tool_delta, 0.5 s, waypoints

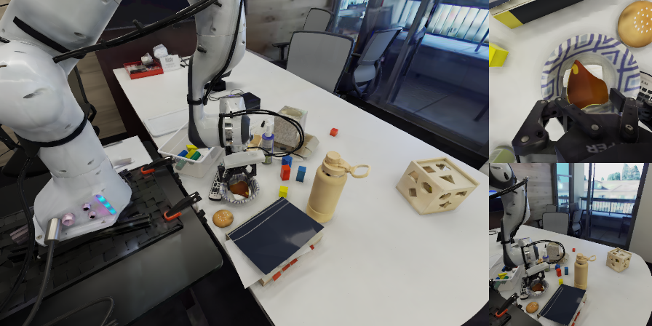R -25 659 613, 5 98 -20, -96 0 -26, 76. Camera 684, 0 66 75, 100 0 0

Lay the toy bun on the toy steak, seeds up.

R542524462494505519507
